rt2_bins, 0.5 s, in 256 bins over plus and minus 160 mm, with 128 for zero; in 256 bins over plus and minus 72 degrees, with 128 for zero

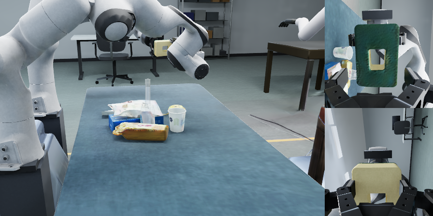R 610 225 295, -16 97 17, -5 17 -98, 60. L 558 264 303, 18 -97 -18, 3 -18 98, 85. Camera 278 -1250 477, 18 93 -30, 98 -19 0

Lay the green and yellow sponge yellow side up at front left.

0 83 129 85 84 123 126 75 125 145 131 128 128 128 0
